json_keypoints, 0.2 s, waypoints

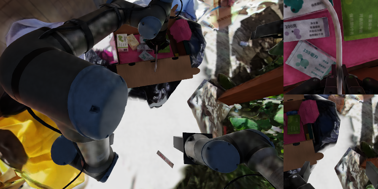R 367 -367 870, 49 1 -87, -1 -100 -2, 88. L 534 -64 540, -11 0 -99, -3 -100 0, 10. Camera 83 -10 1201, 27 3 -96, 4 -100 -2
{"right": {"points": [308.3, -368.9, 974.7, 367.7, -313.6, 871.2, 366.8, -421.1, 869.1]}, "left": {"points": [546.4, -63.9, 658.9, 533.3, -78.7, 539.6, 534.3, -48.8, 539.6]}}

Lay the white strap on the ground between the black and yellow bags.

{"left": {"points": [546.7, -63.6, 659.9, 533.5, -73.4, 540.7, 534.1, -53.3, 540.6]}}
